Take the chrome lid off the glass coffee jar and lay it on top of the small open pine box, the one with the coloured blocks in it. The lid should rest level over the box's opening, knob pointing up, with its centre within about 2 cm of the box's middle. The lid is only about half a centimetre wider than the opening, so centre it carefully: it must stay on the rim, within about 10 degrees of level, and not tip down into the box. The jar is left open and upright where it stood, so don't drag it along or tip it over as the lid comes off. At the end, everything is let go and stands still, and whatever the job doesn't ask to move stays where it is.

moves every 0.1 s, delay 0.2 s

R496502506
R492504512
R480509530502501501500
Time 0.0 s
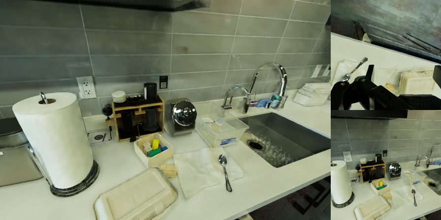C528 R581536301477597488427474437088e673469219

R470513547504502501500
R459518564506503501500
R451521576508503501500
R446524583511505501500
R444526585514506502500
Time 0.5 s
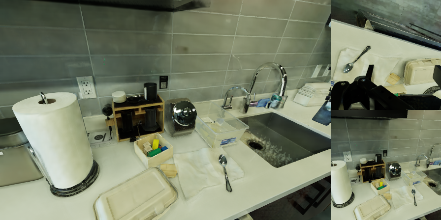C528 R571541316473596496424476439088e665462227

R445528586517508502500
R448528585519510502500
R451528584522512503500
R452529583523513504500
R456527574522512504500
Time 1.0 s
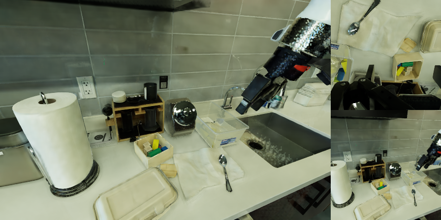C528 R554550342470594518420485442088e647454245

R463524564519511504500
R471517546513508505500
R477512537510507505500
R480507532509506505500
R484502525507505504500
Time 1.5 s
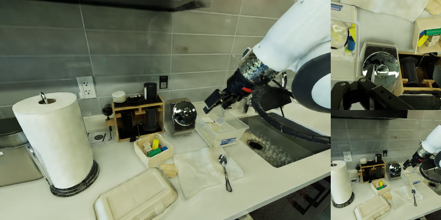C528 R541562366471584546413496451088e630454265

R485503525507505504500
R487501520505503504500
R485504524507504504500
R484507528509505504500
R487507527508505504500
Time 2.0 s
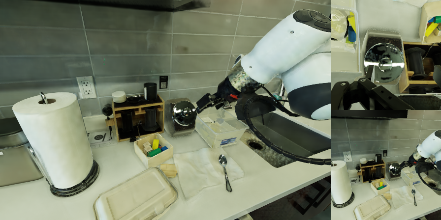C528 R537564372471579554411498455088e626456274

R485510532510506504500
R484512534512507504500
R482513536514508504500
R482511531512507504500
R484508526510506503500
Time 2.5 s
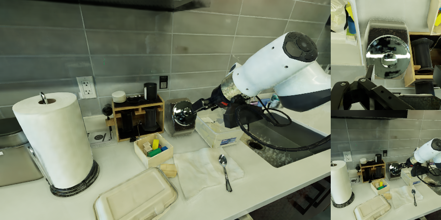C528 R535570380472570565408500461088e622460282

R487502519507504503500
R491497513504502502500
R493494510503501501500
R495493508503501501500
R496494507
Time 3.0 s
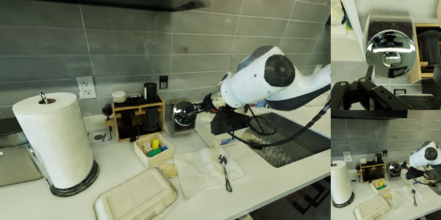C528 R532573384473565571406500465088e618463287

R497495506
R497497505
R498498503
R499500502
hold
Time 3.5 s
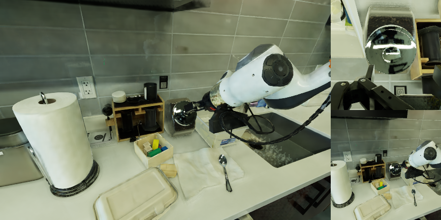C528 R531571386473564572406500465088e618463287

hold
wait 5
R500504506
R499508513
R497517526
R495524536500499500500
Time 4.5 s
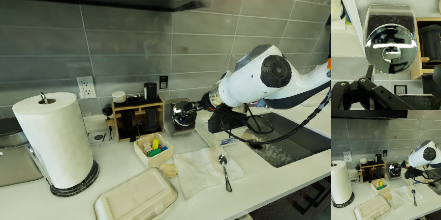C528 R531572387473563573406500466088e617464289

R492530540
R490532540
R488529535
R488525530
R490517522
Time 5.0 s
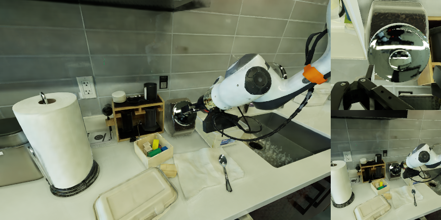C528 R529581399474563573406501466088e613471298

R493511516
R496505510
R498501506
R500500503
hold
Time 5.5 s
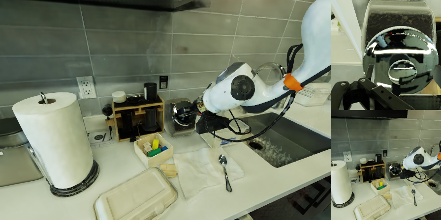C528 R527586404474563573406501466088e611476304

R501500501499499501460
R501500501499499501460
R501500500499500501460
R499500499499500501460
R498500498499499501460
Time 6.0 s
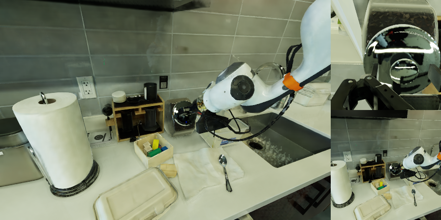C528 R527585406474562574406501466067e611477304

R498500498499499501460
R499500499499500500460
R500501500500500500460
R500501500500500500460
R500501500500500500460
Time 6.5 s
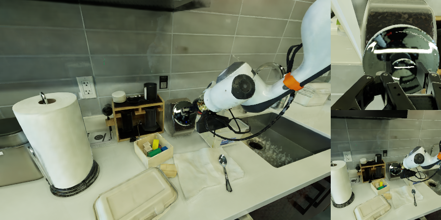C528 R527585405473563573406500465042e611477305

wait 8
R500499499497500499490
R501497498495500498490
R502493495491500497490
R503489493488500496490
R506483486488500495490
R509476479490499495490
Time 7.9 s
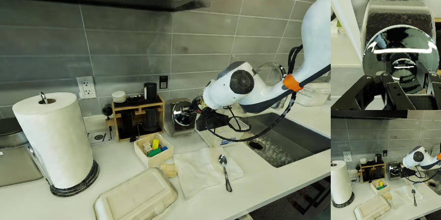C528 R526585405474568569406499466042e612476304

R502470464488499494490
R493465450486499493490
R477471443481499490490
R466481439478499487490
R459496444474498485490
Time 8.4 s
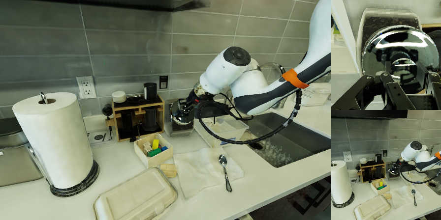C528 R520577397476579556406495466042e613474302

R454506452471497485490
R449518464470497486490
R443529471469497487490
R442544476469497489490
R442554478470497490490
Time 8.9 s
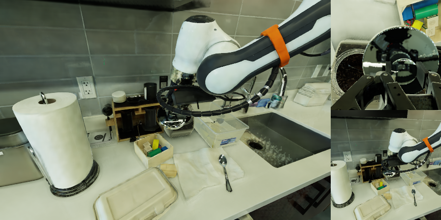C528 R504576380490596528405500467042e607479303

R453557482475497492490
R462553487480497494490
R474536493487498497490
R484522493492497498490
R490507491495497498490
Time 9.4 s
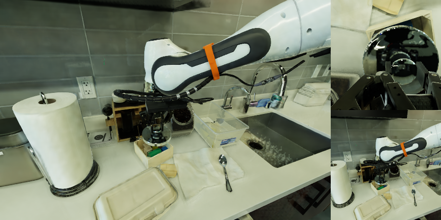C528 R490597376499600502405500468042e592502311

R494497489496496498490
R496492487496496497490
R498491486496496497490
R498493485496496497490
R498495484497496497490
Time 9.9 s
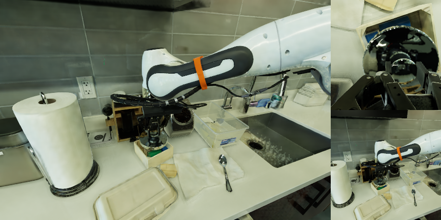C528 R488600377499600500405499468042e588510312

R498496487498497498490
R499497491
R502497496
R504497500
R505497502
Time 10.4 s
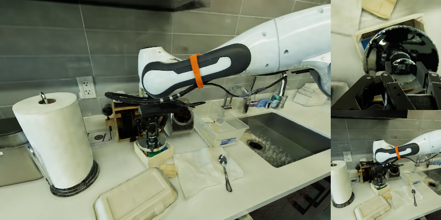C528 R486599373500600498406500465042e586511311

R504497501
R503498500
R502499499
R502500498
R502501498
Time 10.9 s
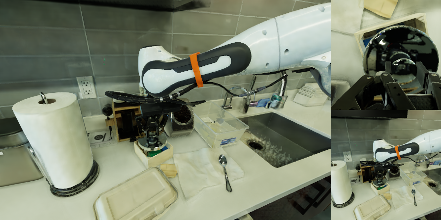C528 R487598374501600498406500465042e586510311

R502501498
R502501498
R501500498
hold
hold
